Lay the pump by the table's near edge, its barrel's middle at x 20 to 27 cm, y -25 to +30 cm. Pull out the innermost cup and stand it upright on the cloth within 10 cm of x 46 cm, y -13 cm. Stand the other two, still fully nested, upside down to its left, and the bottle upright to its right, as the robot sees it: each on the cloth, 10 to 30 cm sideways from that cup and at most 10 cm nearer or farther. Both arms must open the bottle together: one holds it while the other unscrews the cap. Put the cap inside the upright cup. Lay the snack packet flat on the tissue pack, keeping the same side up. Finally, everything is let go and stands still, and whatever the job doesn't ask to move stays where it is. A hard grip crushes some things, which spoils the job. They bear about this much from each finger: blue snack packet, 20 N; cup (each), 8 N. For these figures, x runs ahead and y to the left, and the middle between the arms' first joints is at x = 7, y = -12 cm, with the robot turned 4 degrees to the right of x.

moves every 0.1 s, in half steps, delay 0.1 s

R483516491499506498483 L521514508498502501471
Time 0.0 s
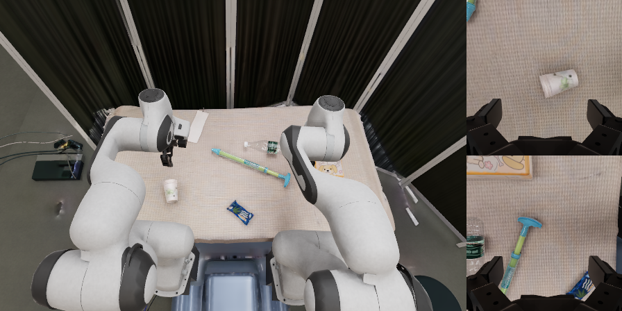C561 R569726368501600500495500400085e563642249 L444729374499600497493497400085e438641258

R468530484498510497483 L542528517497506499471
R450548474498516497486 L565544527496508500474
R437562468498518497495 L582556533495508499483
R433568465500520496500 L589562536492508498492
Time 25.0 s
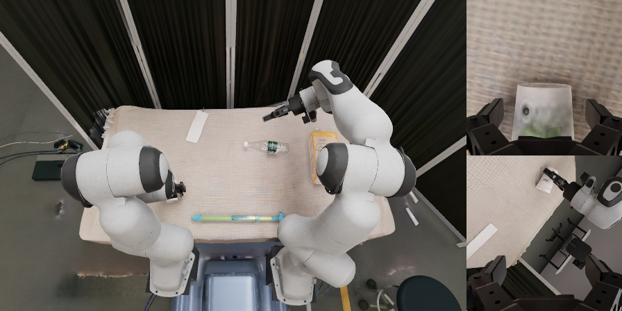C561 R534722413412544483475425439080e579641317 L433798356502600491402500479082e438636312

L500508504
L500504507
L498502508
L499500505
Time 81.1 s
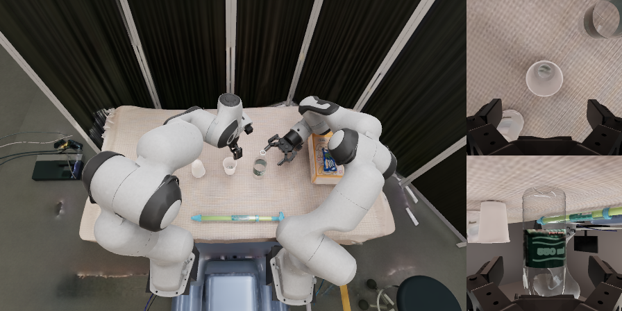C561 R546777397425524438563499423085e602682349 L500753392500600499557500418085e449635301

hold
L497496499
L497496502
L497496502
L497496502
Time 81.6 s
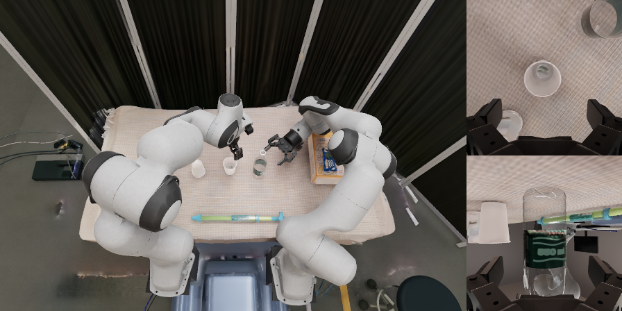C561 R546777397425524438563499423085e602682349 L500753392500600499557499418085e449635301

L497498502
L498498501
hold
hold
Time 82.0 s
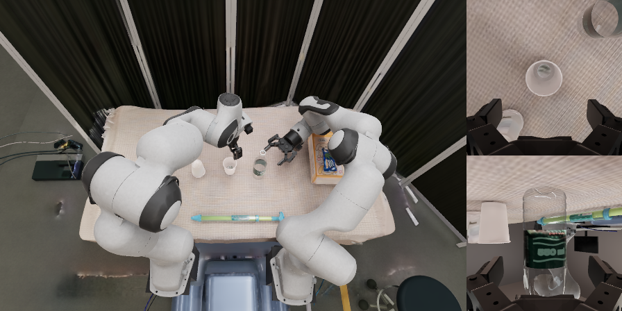C561 R546778397425524438563499423085e602682349 L499753392500600499557500418085e449635300

hold
hold
hold
hold
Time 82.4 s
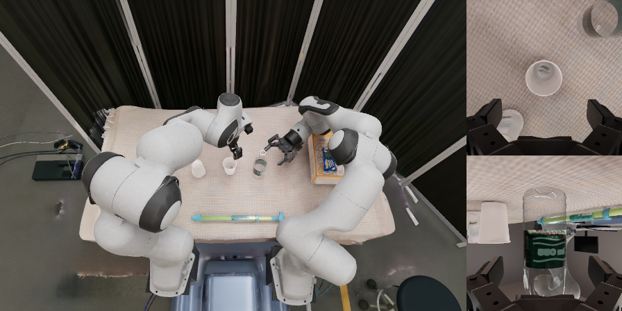C561 R546778397425524438563499423085e602682349 L499753392500600500557500418085e449635300

hold
hold
hold
hold
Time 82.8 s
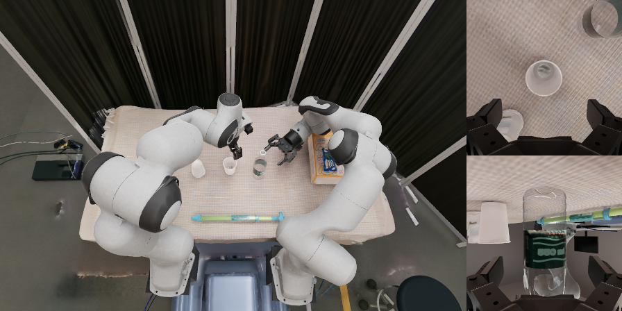C561 R546778397425524438563499423085e602682349 L499753392500600500557500418085e449635300

hold
hold
hold
hold
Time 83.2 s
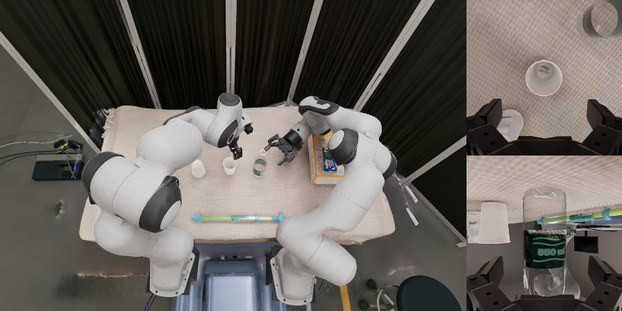C561 R546778397425524438563500423085e602682349 L499753392500600500557500418085e449635300

done
